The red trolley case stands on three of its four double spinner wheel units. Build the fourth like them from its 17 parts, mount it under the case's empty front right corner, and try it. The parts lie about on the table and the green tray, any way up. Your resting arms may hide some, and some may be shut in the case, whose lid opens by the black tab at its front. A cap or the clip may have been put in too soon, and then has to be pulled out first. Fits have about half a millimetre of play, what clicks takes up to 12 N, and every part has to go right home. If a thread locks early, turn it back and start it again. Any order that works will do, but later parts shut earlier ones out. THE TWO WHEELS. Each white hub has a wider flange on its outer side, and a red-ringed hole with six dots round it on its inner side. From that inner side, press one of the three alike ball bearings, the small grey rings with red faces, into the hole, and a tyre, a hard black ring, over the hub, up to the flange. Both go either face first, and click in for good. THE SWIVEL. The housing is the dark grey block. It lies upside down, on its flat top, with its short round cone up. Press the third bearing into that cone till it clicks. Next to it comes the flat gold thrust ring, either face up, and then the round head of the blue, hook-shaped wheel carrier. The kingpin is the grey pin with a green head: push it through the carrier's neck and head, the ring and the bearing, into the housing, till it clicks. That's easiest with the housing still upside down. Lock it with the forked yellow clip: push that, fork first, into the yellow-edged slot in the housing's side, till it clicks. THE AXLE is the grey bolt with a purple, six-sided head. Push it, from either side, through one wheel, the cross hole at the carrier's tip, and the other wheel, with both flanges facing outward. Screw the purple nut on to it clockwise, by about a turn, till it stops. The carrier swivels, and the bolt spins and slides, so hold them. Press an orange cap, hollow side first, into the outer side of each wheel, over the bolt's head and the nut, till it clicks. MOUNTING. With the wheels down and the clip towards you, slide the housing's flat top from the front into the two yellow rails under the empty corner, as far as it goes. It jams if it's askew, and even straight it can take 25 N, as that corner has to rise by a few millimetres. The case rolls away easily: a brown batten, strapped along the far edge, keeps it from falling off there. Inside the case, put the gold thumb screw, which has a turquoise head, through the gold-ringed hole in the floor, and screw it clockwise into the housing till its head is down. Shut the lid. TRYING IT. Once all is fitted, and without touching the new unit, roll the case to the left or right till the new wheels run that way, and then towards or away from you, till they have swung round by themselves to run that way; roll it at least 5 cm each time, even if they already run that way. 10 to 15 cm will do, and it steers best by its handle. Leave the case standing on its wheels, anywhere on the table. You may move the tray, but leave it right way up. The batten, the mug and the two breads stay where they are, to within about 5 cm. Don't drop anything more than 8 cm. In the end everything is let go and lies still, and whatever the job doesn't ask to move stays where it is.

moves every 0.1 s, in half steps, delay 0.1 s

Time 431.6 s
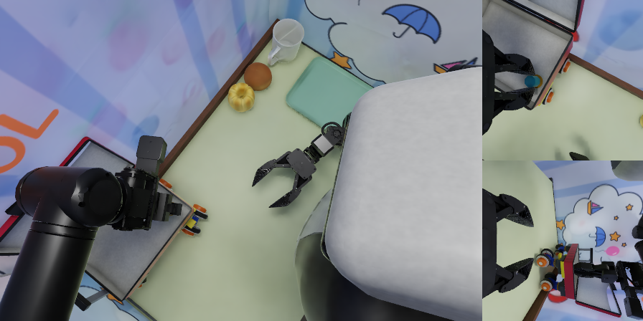C577 R510694268423517438437500578069e631641293 L452680261500600499598500478025e443584199

L504502502503564500500e498432491
L502502493498570501500e501416489
L496502485497570502500
L493502485498564504500
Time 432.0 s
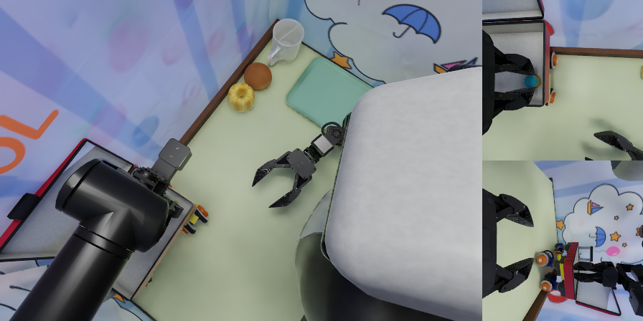C577 R510694268423517438437500578069e631641293 L454681263501600501581500441025e444577198

L493504485498582504500
L492504486497602502500
L491504484497610502500e515436493
L489504486498610504500e514446509
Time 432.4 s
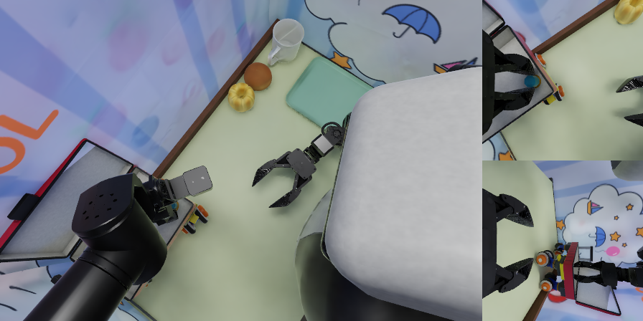C577 R510694268423517438437500578069e631641293 L454681263501600501518501402025e445565195

L487502487498612504500
L487502490497610502500
L488502494498608501500
L489502499500608503500
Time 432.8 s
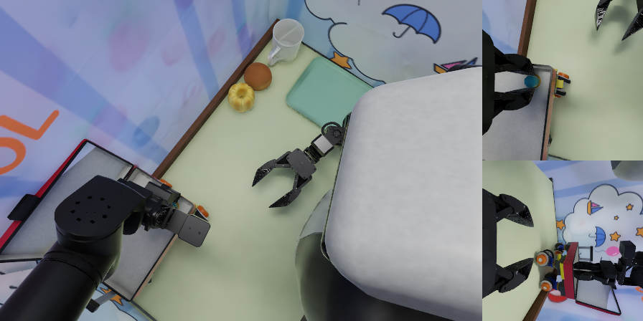C577 R510694268423517438437500578069e631641293 L454681262501600501447501415025e447558199

L489502499500610503500e513480560
L493504500500610503500e513484556
L494502499498610501500
L498502501498612501500
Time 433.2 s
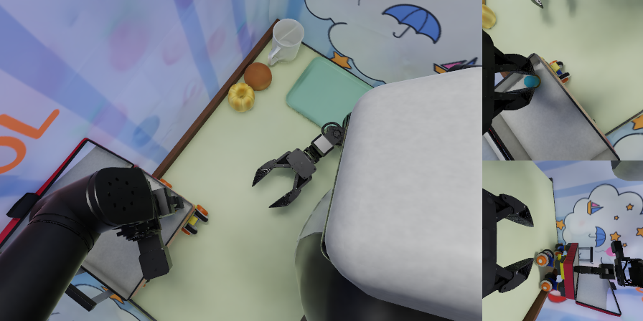C577 R510694268423517438437500578069e631641293 L453682261500600501400501491026e449555209

L501504502500606503500
L502504503501568502500
L504504502500570500500
L502502503502592499500
